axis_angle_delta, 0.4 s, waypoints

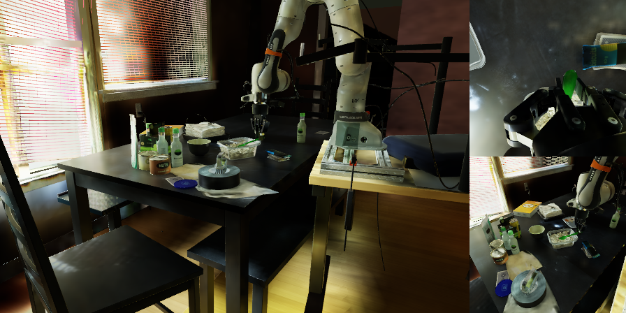R 401 -98 84, 0 0 -100, -72 69 0, 26. Camera 9 1421 427, 31 -91 -27, -95 -32 0

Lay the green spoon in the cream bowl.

position: -0.3 0.1 0.1; rotation: -0.72 0.43 0.54 0.2; gripper: 0.0
